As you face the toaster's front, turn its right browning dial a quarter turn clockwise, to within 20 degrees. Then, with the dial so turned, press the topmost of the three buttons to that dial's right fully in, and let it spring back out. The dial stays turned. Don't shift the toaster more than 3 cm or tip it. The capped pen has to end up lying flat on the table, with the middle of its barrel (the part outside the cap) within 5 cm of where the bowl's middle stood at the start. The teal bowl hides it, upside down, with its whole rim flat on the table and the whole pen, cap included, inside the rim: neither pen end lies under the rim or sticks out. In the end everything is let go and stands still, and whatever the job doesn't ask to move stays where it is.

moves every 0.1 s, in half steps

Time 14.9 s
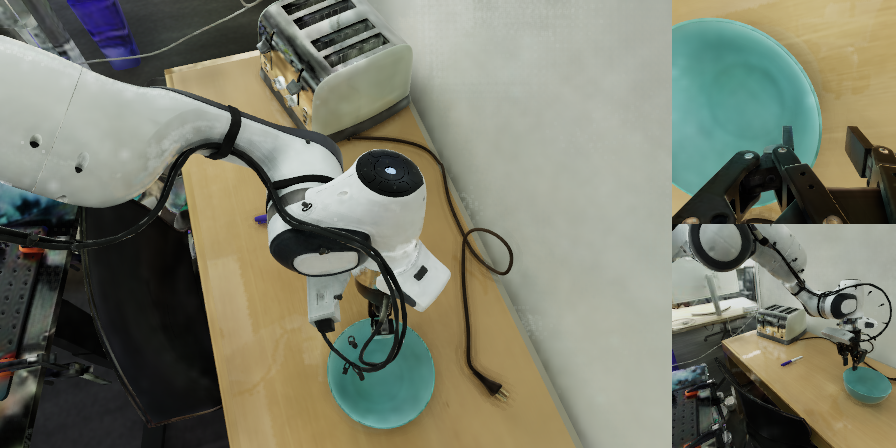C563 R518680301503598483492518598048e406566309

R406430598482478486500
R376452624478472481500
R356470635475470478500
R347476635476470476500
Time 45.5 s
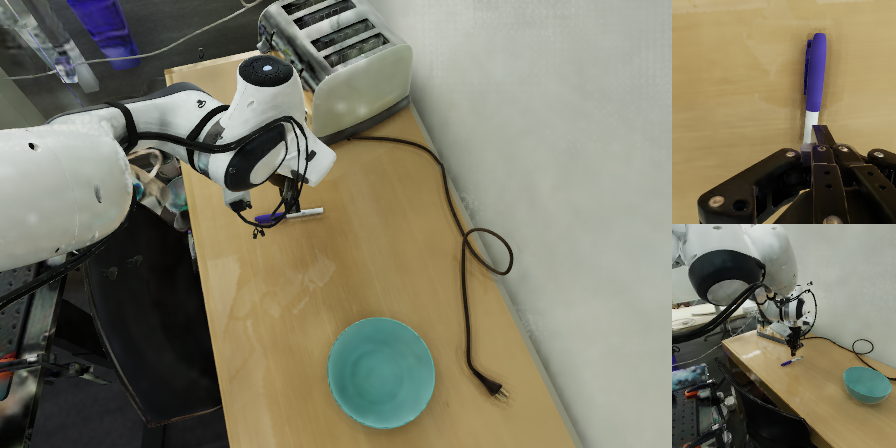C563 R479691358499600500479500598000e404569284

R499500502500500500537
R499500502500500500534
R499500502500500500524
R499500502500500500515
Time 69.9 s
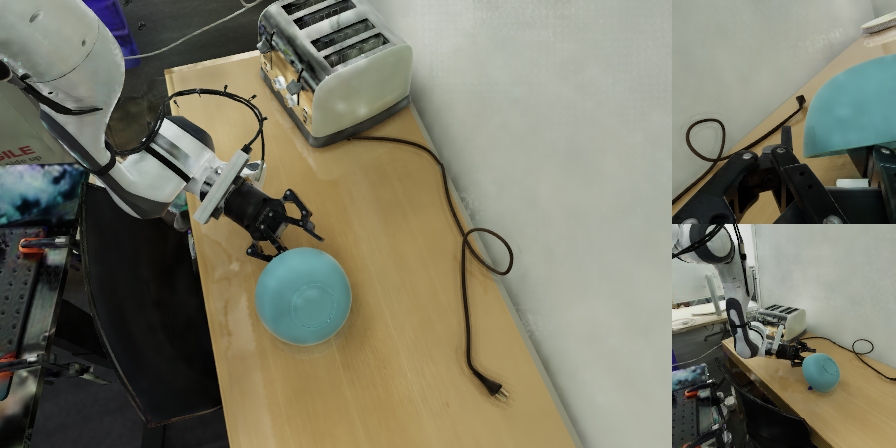C563 R492677327579502439443538427050e396566341

R499572517483540538514
R497574516486540542508
R496574514494538548513
R495574511503538552507
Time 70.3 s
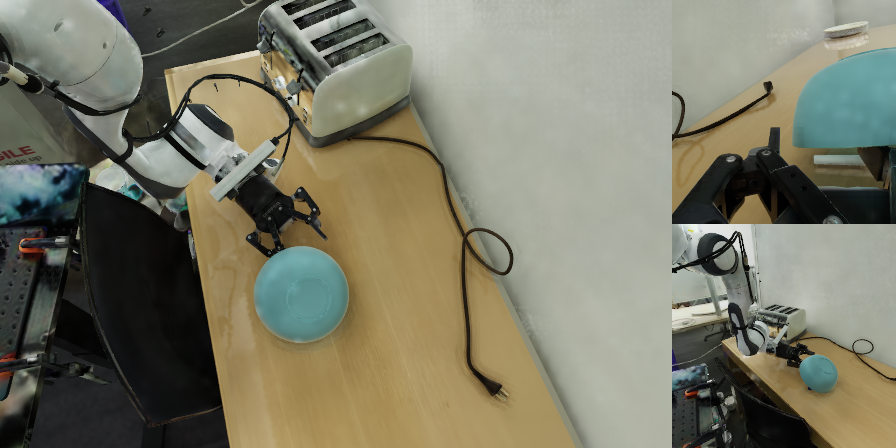C563 R491683329568509427427521435066e398572342

R497574507510536555512
R499576506517532556506
R501572507520526548510
R500570509523522541505
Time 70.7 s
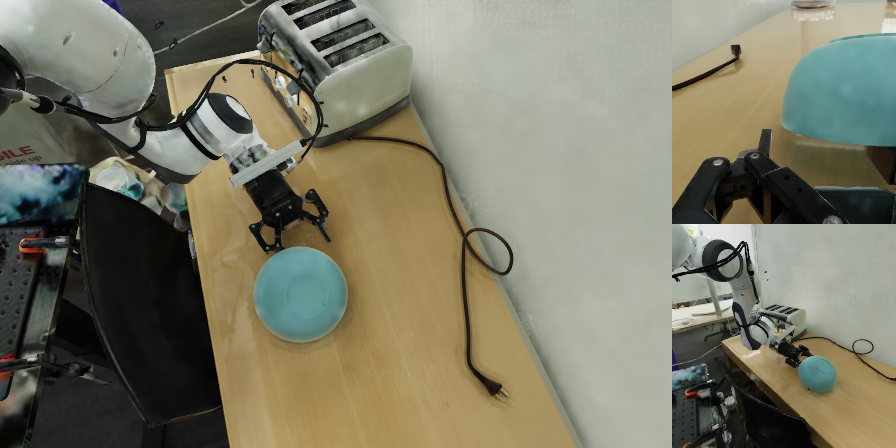C563 R491689329556523420417507444075e400575339

R500566511523516532510
R498562514522512525505
R491550525516508518500
R484540535513508515500
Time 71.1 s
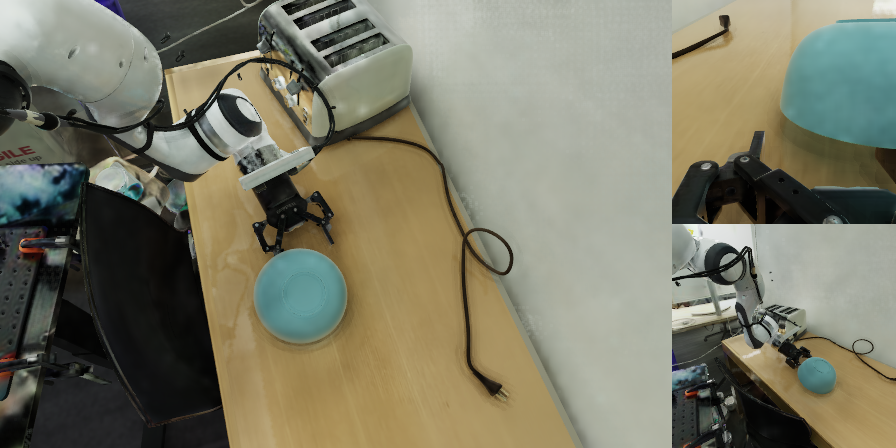C563 R491694330550533420415502448085e402576336

R480534544510506513500
R481528548510506511500
R481520548507506510500
R479514547505508509500e492514523
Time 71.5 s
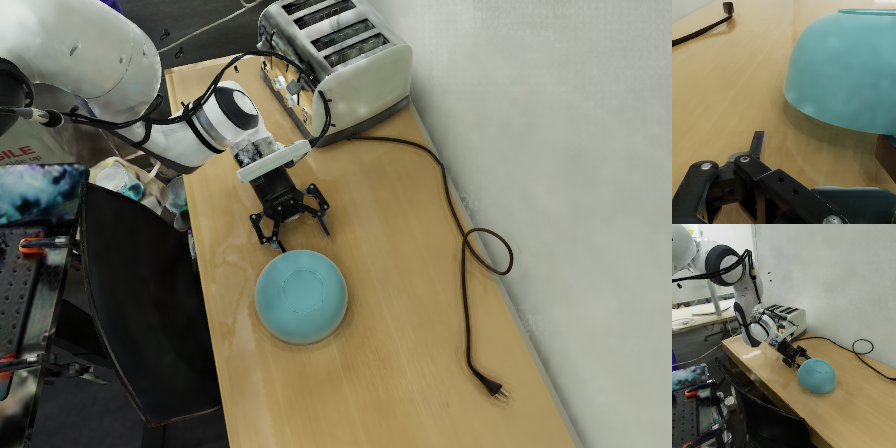C563 R489696335550536421415502447085e402577337

R478496545507508510500
R478480545509508510500
R482452536515506515500
R483424528522506519500
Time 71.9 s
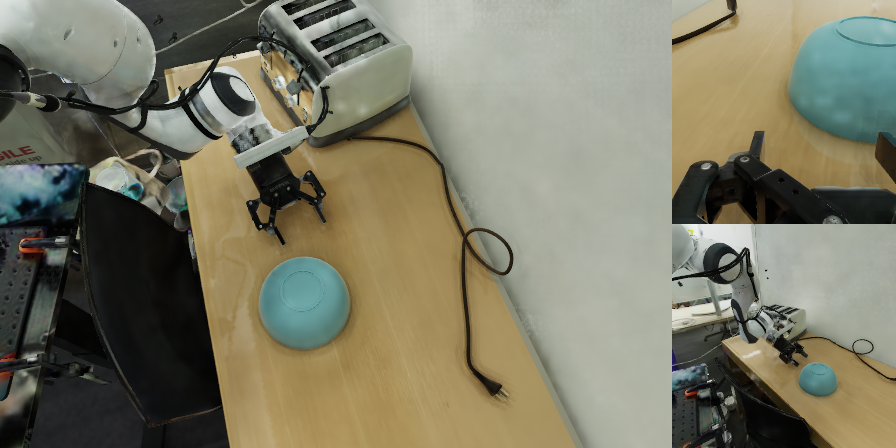C563 R487694341549538421415502448085e400575340

R483400519531506525500
R479390513540504529500
R479420504532504525500
R477452498524502520500
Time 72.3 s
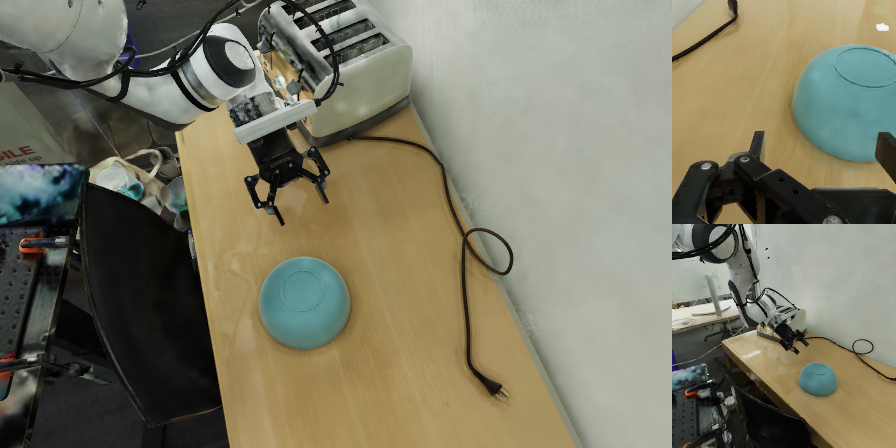C563 R488679344544550425413502450085e398561333

R474486499516500514500
R473510507512500512500
R477516512510500511500
R483512514509502509500
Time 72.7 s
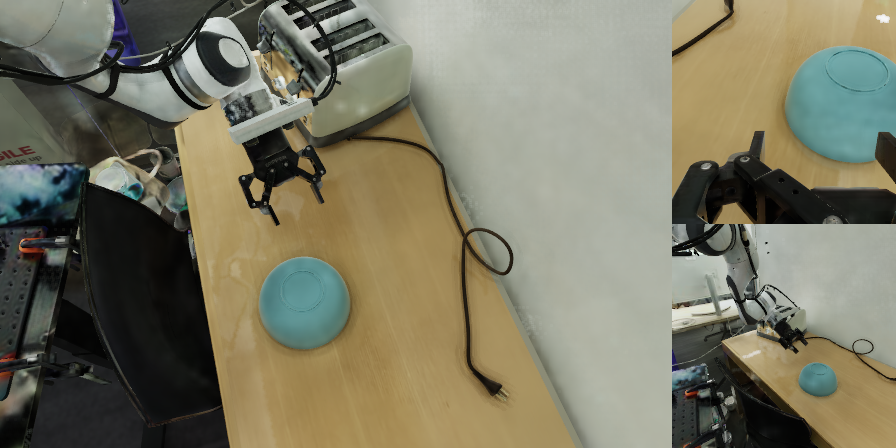C563 R486677343542554427413501450085e397556331

R491506509507502508500
R498500505506502505500
hold
R503496499
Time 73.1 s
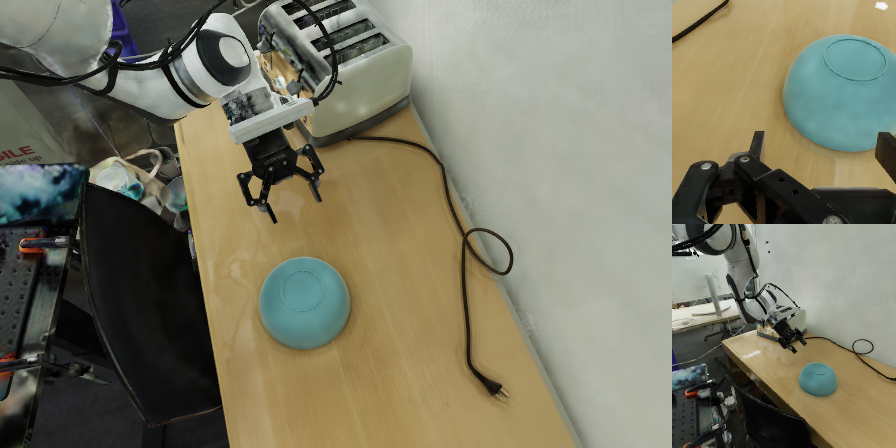C563 R485677344540558429413501451085e397556330

hold
hold
hold
hold
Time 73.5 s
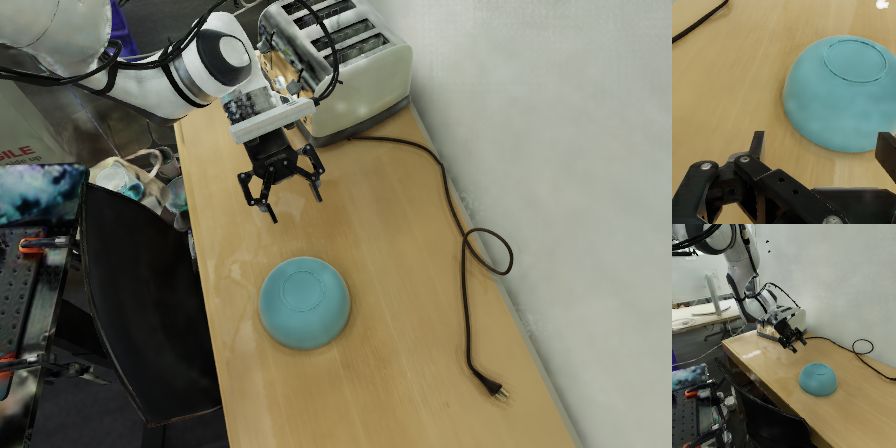C563 R485677344540558429413500451085e397556329

hold
hold
hold
hold
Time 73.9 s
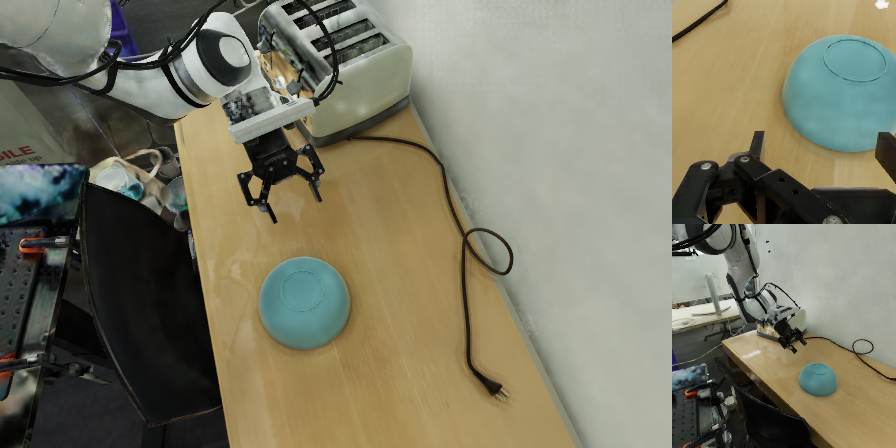C563 R485677344540558429413500451085e397556329

hold
hold
hold
hold
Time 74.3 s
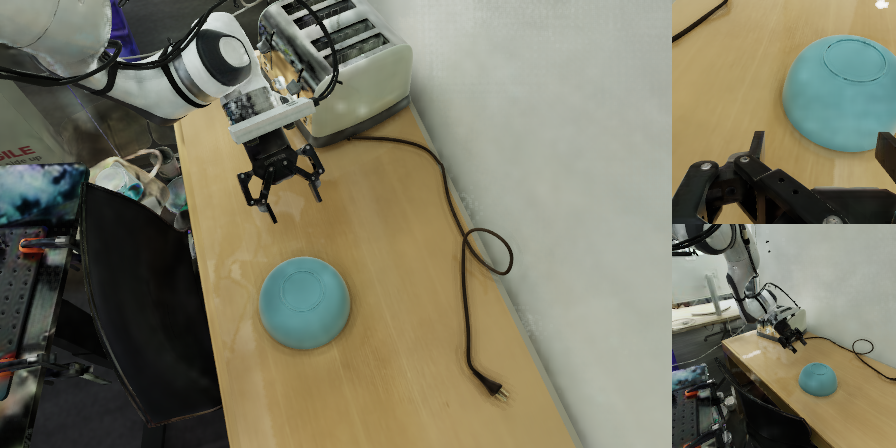C563 R485677344540558429413500451085e397556329

done
